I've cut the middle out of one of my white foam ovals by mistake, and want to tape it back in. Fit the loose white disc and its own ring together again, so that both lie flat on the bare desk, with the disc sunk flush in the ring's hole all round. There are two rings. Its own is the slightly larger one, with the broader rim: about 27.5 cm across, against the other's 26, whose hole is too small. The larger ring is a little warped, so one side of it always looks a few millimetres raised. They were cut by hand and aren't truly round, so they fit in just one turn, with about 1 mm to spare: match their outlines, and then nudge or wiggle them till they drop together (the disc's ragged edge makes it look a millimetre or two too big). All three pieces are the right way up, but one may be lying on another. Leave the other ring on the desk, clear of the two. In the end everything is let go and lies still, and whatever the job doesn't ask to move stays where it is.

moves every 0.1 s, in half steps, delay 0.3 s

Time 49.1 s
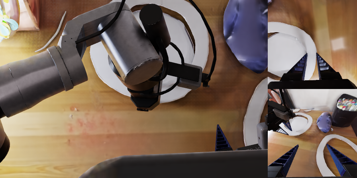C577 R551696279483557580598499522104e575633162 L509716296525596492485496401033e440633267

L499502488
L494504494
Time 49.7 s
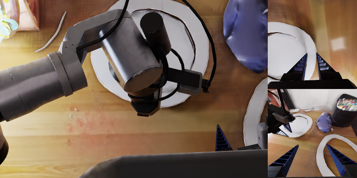C577 R551696279483557580598499522104e575633162 L509718294525596492485496401033e439634267

L494506494
L500506498502498500490
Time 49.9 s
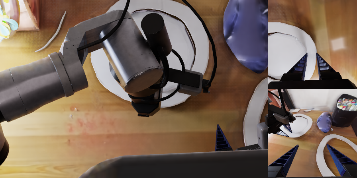C577 R551696279483557580598499522104e575633162 L509718294525596492486496401033e439634266

L502506498
L502506496504500500490
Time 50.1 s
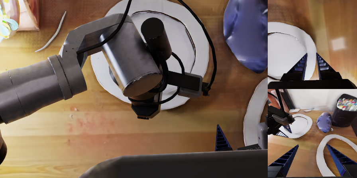C577 R551696279483557580598499522104e575633162 L509718293525596493485496401033e438635266

L500504498502500500514
L500502496500502500512
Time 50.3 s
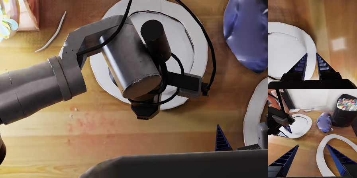C577 R551696279483557580598499522104e575633162 L509719293525597494486497401033e438635266

L498502500500500500509
hold
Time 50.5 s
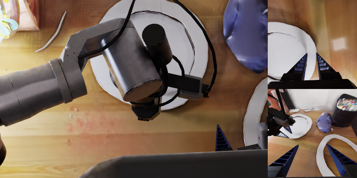C577 R551696279483557580598499522104e575633162 L509719292525597495486498401034e438635266

hold
hold
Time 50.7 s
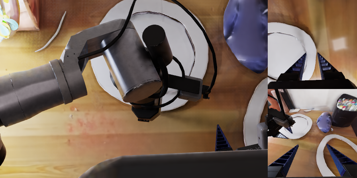C577 R551696279483557580598499522104e575633162 L509719292525597495486498401044e438635266

L500498496
L501498492
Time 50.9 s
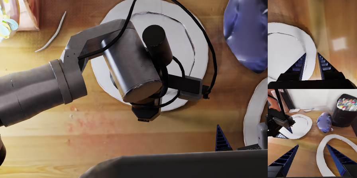C577 R551696279483557580598499522104e575633162 L509719292525597495486498401044e438635266

L501498488
L499498488e494494504
